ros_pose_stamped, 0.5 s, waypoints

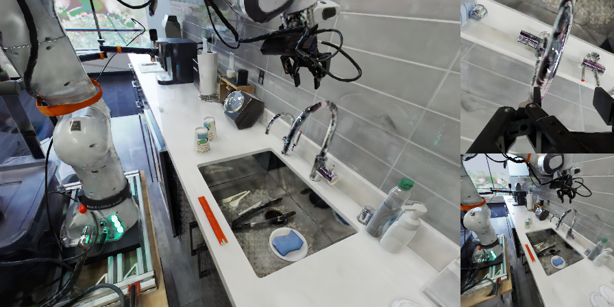R 612 -49 606, 41 2 -91, -38 91 -15, 61. Camera 127 -585 811, 34 75 -57, 92 -38 5
pose: {position: {x: 0.6117, y: -0.0492, z: 0.6056}, orientation: {x: -0.206, y: 0.955, z: -0.035, w: 0.209}}
gripper: {position: 0.0608}

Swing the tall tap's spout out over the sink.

pose: {position: {x: 0.6174, y: -0.0489, z: 0.6100}, orientation: {x: -0.205, y: 0.954, z: -0.036, w: 0.214}}
gripper: {position: 0.0603}
